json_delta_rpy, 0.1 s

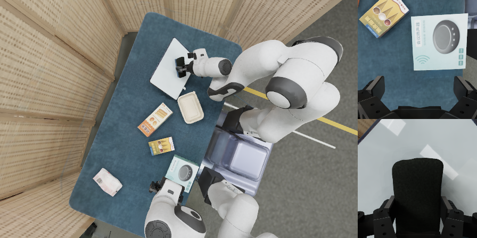R 528 -348 132, 62 -3 -78, -59 -68 -44, 50. L 335 247 322, 0 -2 -100, -100 2 0, 85. Camera 401 -17 1098, 2 -5 -100, -91 -41 0

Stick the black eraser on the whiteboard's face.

{"right": {"position": {"x": 1.7, "y": -0.3, "z": -2.2}, "grip": 0.12}}
